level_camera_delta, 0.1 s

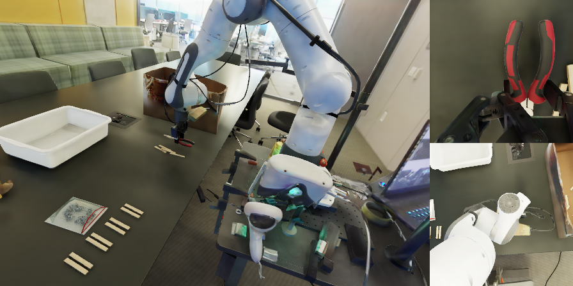R -92 557 927, 2 100 -4, -36 -3 -93, 45. Camera 599, 8 51 86, 99 -16 0

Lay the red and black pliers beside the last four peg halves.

R493517513504503502459
